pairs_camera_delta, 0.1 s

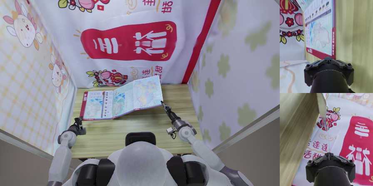R 153 59 1168, -46 -68 58, -29 -50 -82, 2. L -463 191 1304, -4 -34 94, 4 94 34, 0. Camera 1203, 0 -55 -84

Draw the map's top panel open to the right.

R: position x=+27 y=+31 z=+48 rotation rx=-0.8 ry=-0.2 rz=+0.3 grip=-2 | L: position x=-1 y=+4 z=+2 rotation rx=-0.5 ry=-0.2 rz=-0.2
